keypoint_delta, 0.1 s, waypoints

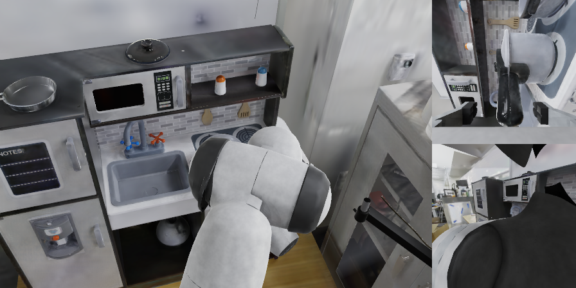R 24 905 805, -61 -2 79, 2 100 4, 76. Camera 991, 1 69 72, 100 -2 0

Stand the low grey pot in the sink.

R526497473500496501499505501
